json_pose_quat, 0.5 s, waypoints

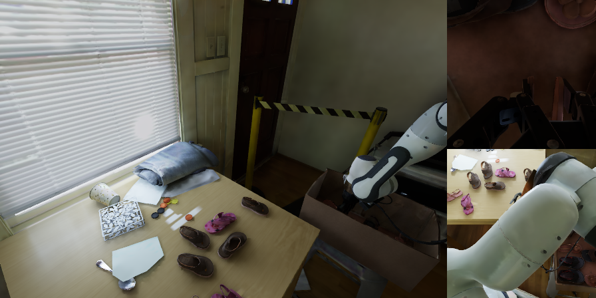R 509 -219 -77, -3 1 -100, -1 100 1, 38. Camera 176 702 754, 73 -45 -52, -51 -86 3
{"arm": {"position": [0.509, -0.219, -0.077], "rotation": [0.014, 0.007, -1.000, -0.005], "gripper": 0.038}}

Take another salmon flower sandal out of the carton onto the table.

{"arm": {"position": [0.503, -0.204, 0.113], "rotation": [-0.028, 0.099, -0.992, 0.079], "gripper": 0.000}}
